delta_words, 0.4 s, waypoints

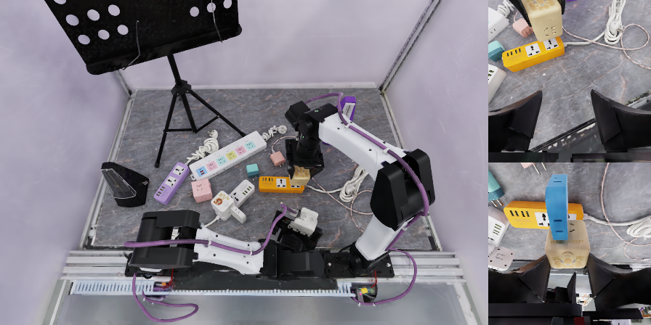R 159 733 369, -3 100 4, 100 3 0, 57. L 136 762 219, 38 36 85, 91 2 -41, 79. Camera 850, -3 87 49, 100 3 0

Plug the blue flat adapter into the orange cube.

R left 2 down 14 near 5 tipnear 3 ccw 1 tipright 1 close 14 L down 1 near 1 tipaway 0 open 1
